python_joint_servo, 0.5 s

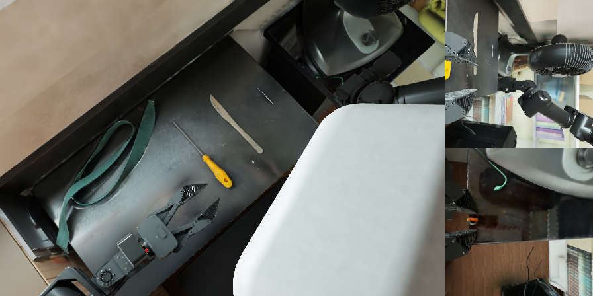R joints 1 -61 53 -101 -143 -48 -49, 205 -480 -114, -1 -34 -94, -100 2 1, 24. L joints 108 130 38 -94 46 -51 -10, 248 22 128, 0 -98 -18, -100 0 0, 35. Camera 166 58 877, 18 -16 -97, -66 -75 0
right.servo_j([0.018, -1.064, 0.921, -1.755, -2.490, -0.839, -0.858])
right.gripper.move(0.024)
left.servo_j([1.881, 2.266, 0.671, -1.640, 0.794, -0.892, -0.169])
left.gripper.move(0.035)

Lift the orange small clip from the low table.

right.servo_j([0.013, -1.058, 0.927, -1.750, -2.481, -0.844, -0.861])
right.gripper.move(0.002)
left.gripper.move(0.034)
